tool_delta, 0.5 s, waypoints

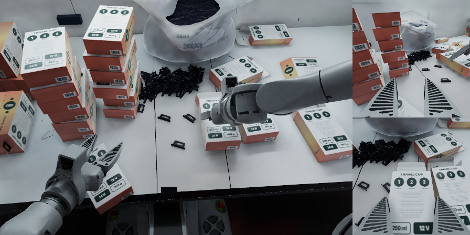R 149 720 557, -4 84 54, 100 0 7, 117. L -199 642 399, 23 41 88, 96 8 -28, 70. Camera 804, 0 79 61, 100 0 0

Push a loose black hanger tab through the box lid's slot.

R517496471500500500496 L500500500501500500499
